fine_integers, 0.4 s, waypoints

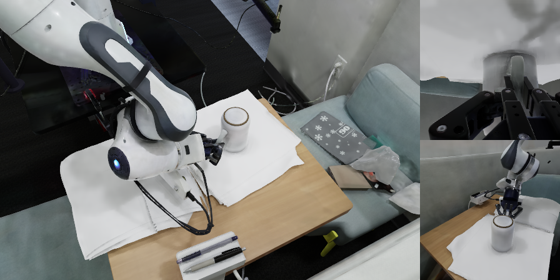R 473 152 60, -16 81 -57, -98 -19 1, 15. Camera 882 -125 717, -52 32 -79, 52 85 0
47284,15180,5981,-18178,15034,9614,1545

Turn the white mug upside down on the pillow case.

48045,15120,5500,-18050,15112,9434,3956
